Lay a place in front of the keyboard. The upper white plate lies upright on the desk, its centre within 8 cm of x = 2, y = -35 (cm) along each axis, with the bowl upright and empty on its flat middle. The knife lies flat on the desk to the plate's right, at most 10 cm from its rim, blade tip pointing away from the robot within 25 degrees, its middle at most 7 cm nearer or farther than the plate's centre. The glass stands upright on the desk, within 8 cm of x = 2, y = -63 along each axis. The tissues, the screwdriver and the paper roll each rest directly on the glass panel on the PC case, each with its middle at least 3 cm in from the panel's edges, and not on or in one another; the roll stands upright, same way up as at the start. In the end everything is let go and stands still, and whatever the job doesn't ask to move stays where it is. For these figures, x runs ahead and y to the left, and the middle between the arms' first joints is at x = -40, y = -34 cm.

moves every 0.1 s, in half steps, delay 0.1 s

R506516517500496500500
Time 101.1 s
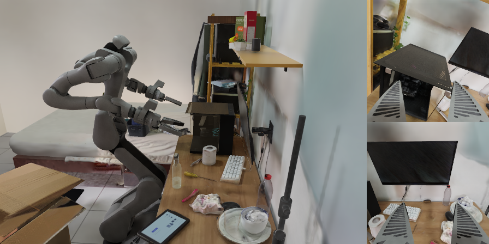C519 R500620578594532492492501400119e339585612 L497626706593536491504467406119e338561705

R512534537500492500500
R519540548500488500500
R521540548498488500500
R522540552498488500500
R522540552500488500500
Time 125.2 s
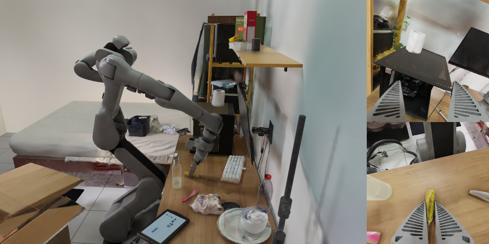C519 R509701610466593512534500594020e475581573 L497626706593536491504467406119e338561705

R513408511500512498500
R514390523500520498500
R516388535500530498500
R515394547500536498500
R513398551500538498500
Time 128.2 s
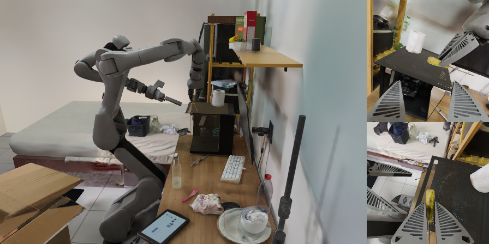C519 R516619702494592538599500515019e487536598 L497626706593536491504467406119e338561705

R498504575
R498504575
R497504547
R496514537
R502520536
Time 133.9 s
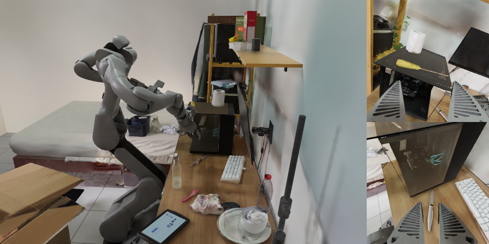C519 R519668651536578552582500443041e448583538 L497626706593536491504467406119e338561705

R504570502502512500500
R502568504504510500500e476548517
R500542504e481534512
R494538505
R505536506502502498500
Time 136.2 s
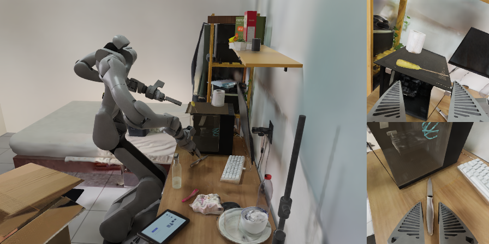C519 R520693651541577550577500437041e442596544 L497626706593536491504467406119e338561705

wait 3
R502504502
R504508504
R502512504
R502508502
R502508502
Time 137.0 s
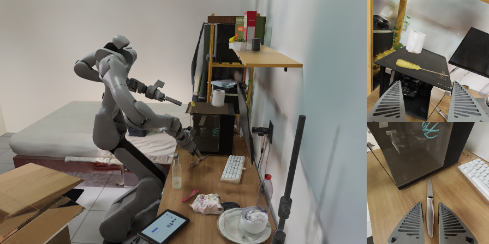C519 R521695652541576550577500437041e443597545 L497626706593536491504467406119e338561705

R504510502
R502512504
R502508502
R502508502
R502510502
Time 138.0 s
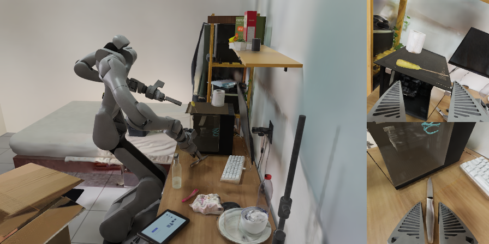C519 R523699653541576550577500437041e444599548 L497626706593536491504467406119e338561705

R502510502
R502508504
R502510504
R502510502500502500500
R502508500
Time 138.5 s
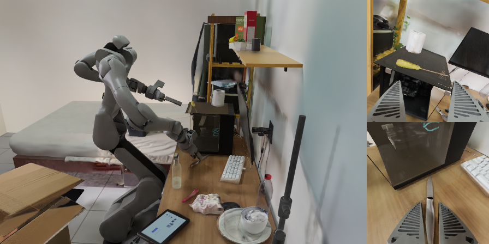C519 R523701654541576550577500437041e444600549 L497626706593536491504467406119e338561705

R502506500
R502506500
R502506500
R502504498500500500494
R500502498500500500494
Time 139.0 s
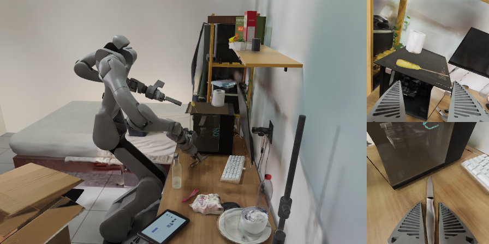C519 R524702655541576550577500436037e444601550 L497626706593536491504467406119e338561705

R500502498500500500488
R500502498500500500488
R500502496500500500488
R500500496500500500488
R500500498500502500490
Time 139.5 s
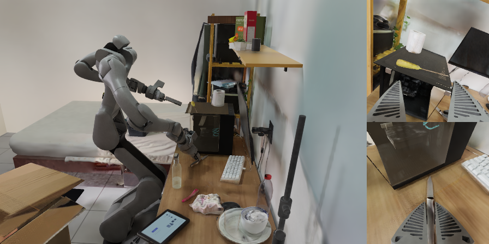C519 R524702655541576550577500436016e444601550 L497626706593536491504467406119e338561705

R500502498500500500492
R500502498500500502495
R500502498500500502495
R500500500500500500504
hold
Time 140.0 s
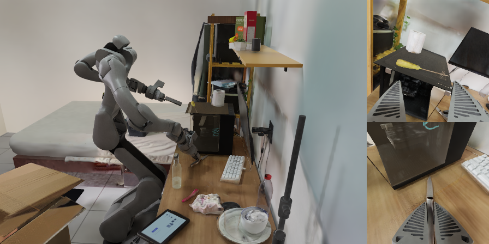C519 R524702655541576550577501436015e443601549 L497626706593536491504467406119e338561705

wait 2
R500472498
R500444496500502500500
R503440474500518498500
R499452454500532498500
R478478448500536500500
R476492446500536500500
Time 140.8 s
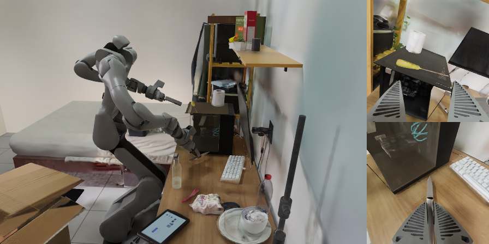C519 R521692647550576541564500423015e438599544 L497626706593536491504467406119e338561705

R476496448500538502500
R478494448500538502500e445520496
R479494452502538500500e444524500
R465504451502538502500
R471500451502538502500
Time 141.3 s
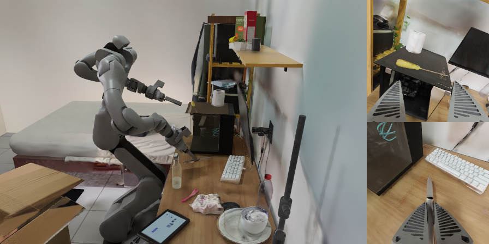C519 R516691633561576522534500406015e425603543 L497626706593536491504467406119e338561705

R478494448502538502500
R476498444502536502500
R476500440500536500500e340582583
R454518440498528504500e334572584
R422542430499526510500e351542560
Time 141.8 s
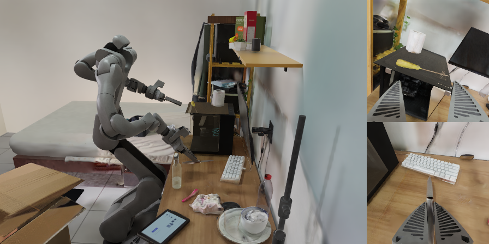C519 R516687617567574502504500400015e408610548 L497626706593536491504467406119e338561705

R425546452499516512500e403514532
R449538477501508508500
R479522474502508502500
R490518465500508500500
R495510474e469502515
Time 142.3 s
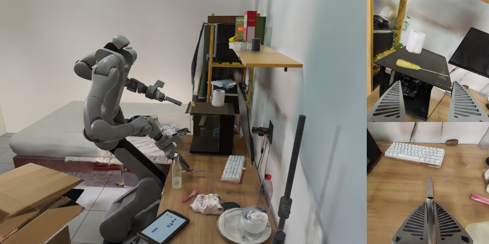C519 R507695608564577497496500400015e392614554 L497626706593536491504467406119e338561705

R501512486e469510527
R488526501
R494522499
R504512496
R504510498e481510528
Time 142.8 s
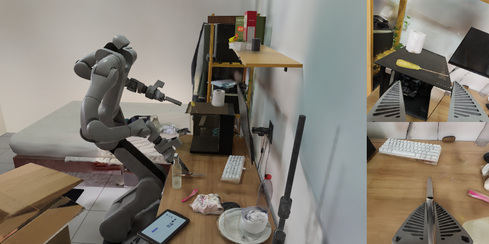C519 R506699607564577497495500400015e388615557 L497626706593536491504467406119e338561705

R502508500e475512533
R490516503
R496512500
R504504496
R504500498500502498521e484508524
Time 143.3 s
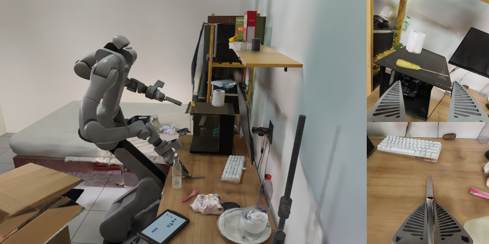C519 R506702607564577497496500400015e385616562 L497626706593536491504467406119e338561705

R506498497502502498521e481508530
R496504502502502502513
hold
R502498496
R501498494
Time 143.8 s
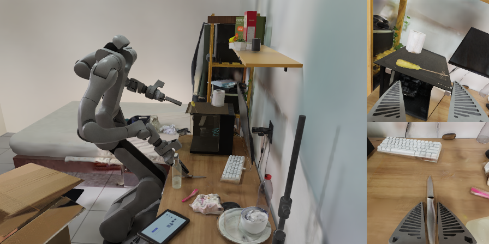C519 R506702607564577497495501400034e383617565 L497626706593536491504467406119e338561705

R502498496
hold
hold
R504470502
R508442503
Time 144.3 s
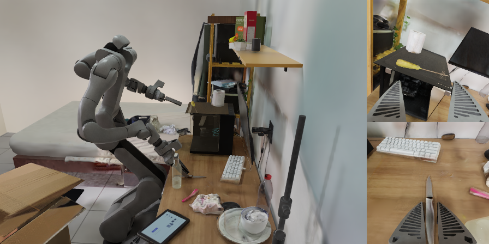C519 R507698607564577496494500400034e385619567 L497626706593536491504467406119e338561705

R537424506
R564416501e542532554
R592406498e562542578
R588418511
R595414506
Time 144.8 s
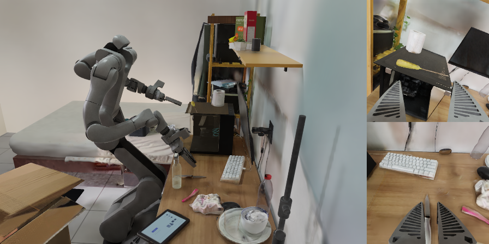C519 R520681606563578496494500400034e395623577 L497626706593536491504467406119e338561705

R600412498e604524630
R578430496
R563440487
R546456463
R535468446
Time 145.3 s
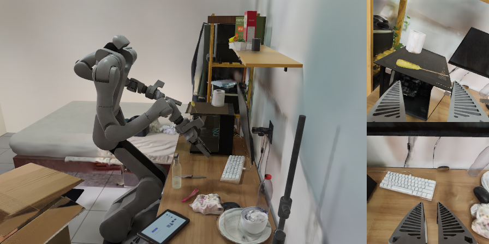C519 R537665600564577497494501400034e414626590 L497626706593536491504467406119e338561705

R521482429
R512488426
R506492427
R505492429e493480414
R503496429e486474405
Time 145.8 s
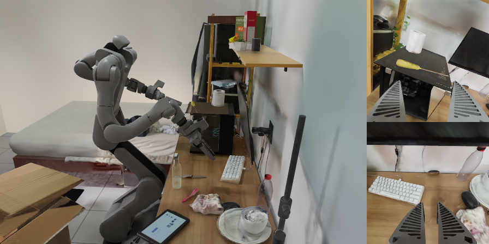C519 R540662580564577497495501400034e417622573 L497626706593536491504467406119e338561705

R504498419
R500502424
R498504426e474466424
R498506426498502498540e468460421
R498506422498504498540
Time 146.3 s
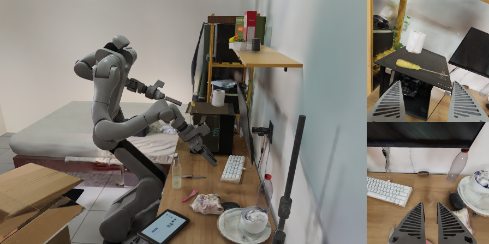C519 R541663564565576497495500400052e413616557 L497626706593536491504467406119e338561705

R496512424500504498540
R497514428500504498536e469464451
R495516428500506498524e469464455
R494516426500506498509
R494518426
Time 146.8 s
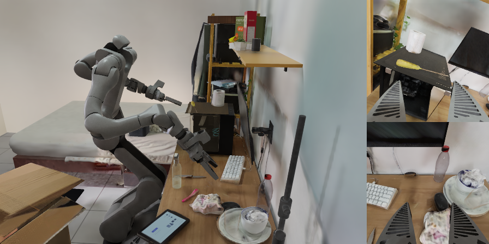C519 R540665545566575494490500400103e406608546 L497626706593536491504467406119e338561705

R495518428500504498500
R495516428498506496500
R495518430500506496500
R495518430
R497516428500504498500
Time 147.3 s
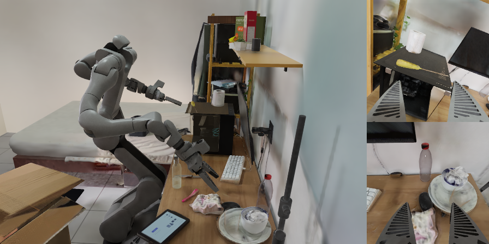C519 R539670527567573492487500401103e401605542 L497626706593536491504467406119e338561705

R497514428500506496500
R497512430500506496500
R498510458
R500506462
R502506460500502498500
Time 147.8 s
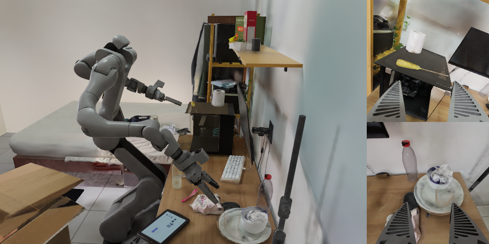C519 R538673513568572489484500401103e400602540 L497626706593536491504467406119e338561705

R502506458e504504504
R503502476500502498500e503506506
R506498481
R506498481502502496500
R508496479
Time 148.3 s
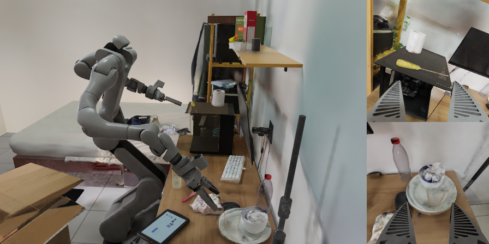C519 R537675505569572488482500402103e401602540 L497626706593536491504467406119e338561705

R506498483
R505498485
R507496489
R507496491500502498500
R507498491
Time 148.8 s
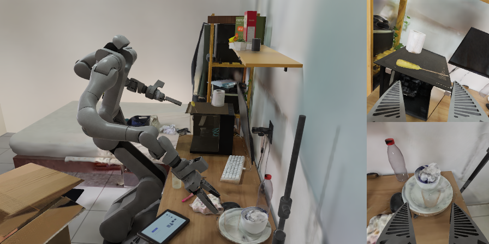C519 R537675502569571487481500402103e401602539 L497626706593536491504467406119e338561705

R505498493
R506498497
R508496501
R508496501
R506496503
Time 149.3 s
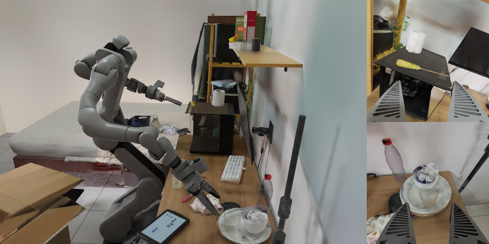C519 R537676500569571486480500402103e401602539 L497626706593536491504467406119e338561705

R506496503
R506496501
R504498502
hold
hold
hold
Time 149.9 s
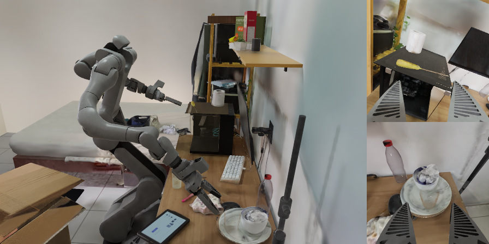C519 R537675501569571487481500402103e403603540 L497626706593536491504467406119e338561705

R516518498
R532534495
R545534491
R551530489
R535514492
R533508492
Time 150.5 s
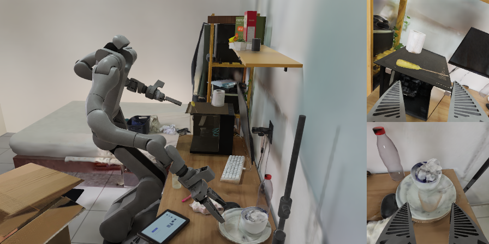C519 R545685499569571487481500402103e411605542 L497626706593536491504467406119e338561705

R532522495
R532520497
R526506495
R520508498
R518510498
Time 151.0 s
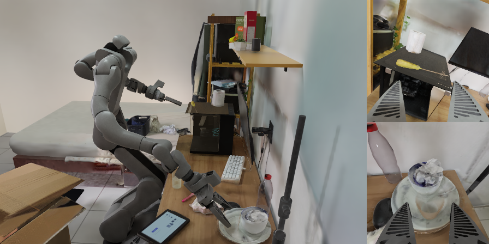C519 R550690498569571486481500402103e419607545 L497626706593536491504467406119e338561705

R516510500
R514506499
R512506499
R512506499
R510506501
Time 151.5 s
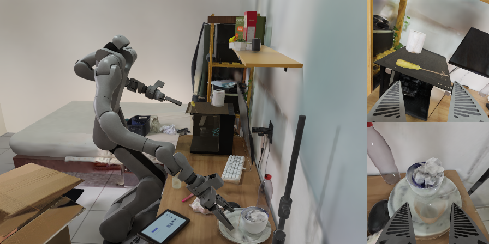C519 R553693497569571486481500402103e422607546 L497626706593536491504467406119e338561705

R510506501
R508504501500500498495
R506500501500500498495
R500500502500500500492
R500502502500500500492
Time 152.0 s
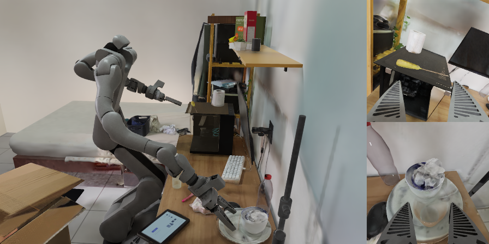C519 R555693497570570486481500402096e424608547 L497626706593536491504467406119e338561705

R500502502500500500492
R498502502500500502492
R498500500500500500492
R500500500500500500492
R500500500500500500492
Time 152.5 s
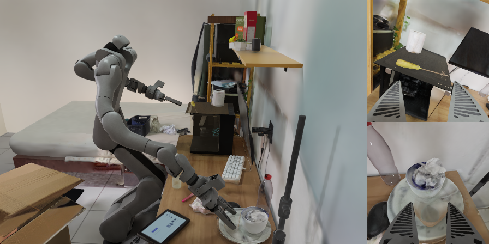C519 R555693498570571486481500402084e424608547 L497626706593536491504467406119e338561705

R500500500500500500495
R492472503500500500495
R485442506500500500506
R470426517500490502500
R461424534500480504500
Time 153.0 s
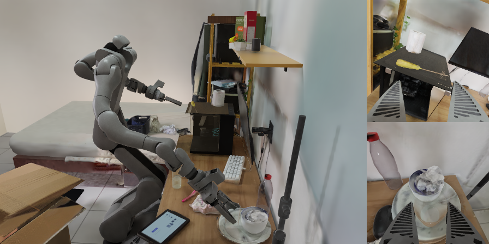C519 R553682500571570488483501401084e419605543 L497626706593536491504467406119e338561705

R464448544498470502500
R469476551498464502500
R477492549498462502500
R483498550498460500500
R485498548498460500500
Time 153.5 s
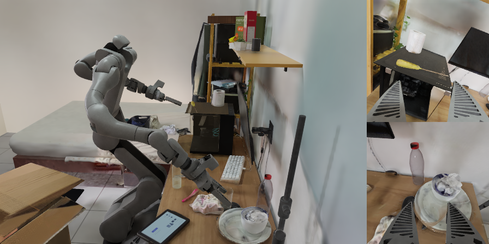C519 R546675514570571511515501401084e412597535 L497626706593536491504467406119e338561705

R491494545498462500500
R496488543500462498500
R499484544500462496500
R501482544500462496500
R499484548500462496500
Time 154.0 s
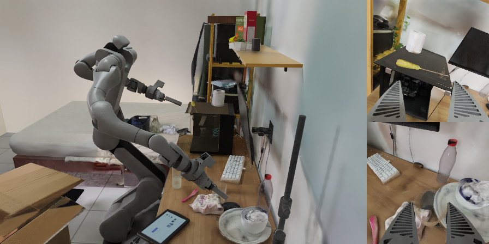C519 R541676529559572537553501415083e417595534 L497626706593536491504467406119e338561705

R503482550502462496500
R501484552502462496500
R506482556502462496500
R502486562500462496500
R503488568502466496500
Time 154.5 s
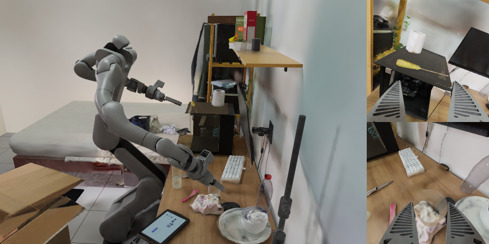C519 R538676542544572554577501436083e427596537 L497626706593536491504467406119e338561705

R497494571502470496500
R495500571502478498500
R491506569500482498500
R485514572500488500500
R479524571500492502500e469498487
